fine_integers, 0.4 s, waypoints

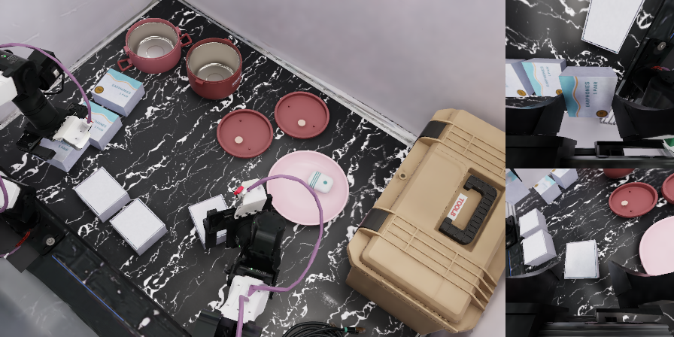R 287 -71 82, 36 85 -38, 86 -47 -22, 92. L 168 338 110, 5 -31 -95, -98 -21 2, 89. Camera -17 -356 1131, 37 27 -89, 63 -77 3
28651,-7138,8187,-19195,-9601,-10944,9175,16837,33784,10989,22655,-18203,3464,8878

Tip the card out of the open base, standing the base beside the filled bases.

28883,-6744,8988,-18785,-9822,-11333,9220,16895,33877,10708,22645,-18533,3479,8388
